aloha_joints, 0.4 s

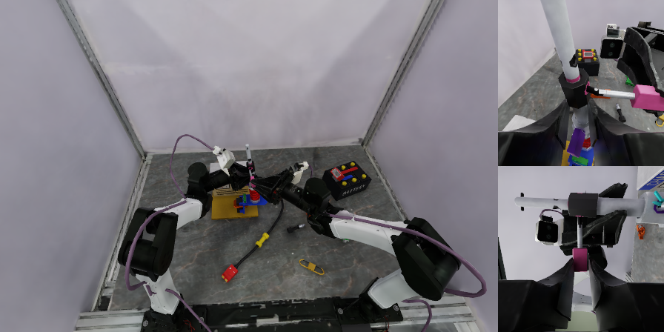R joints 36 88 46 44 -15 93, 330 28 285, 63 78 4, -1 6 -100, 19. L joints -17 102 56 56 55 -9, 403 38 249, 31 -94 12, -95 -31 1, 26. Camera -123 67 893, 65 -2 -76, -5 -100 -2
[-0.289, 1.783, 0.978, 0.982, 0.952, -0.159, 0.31, 0.623, 1.534, 0.798, 0.771, -0.254, 1.618, 0.22]

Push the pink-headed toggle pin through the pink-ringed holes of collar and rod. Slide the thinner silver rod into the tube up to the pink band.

[-0.289, 1.783, 0.978, 0.982, 0.958, -0.159, 0.28, 0.622, 1.536, 0.799, 0.771, -0.260, 1.619, 0.00]
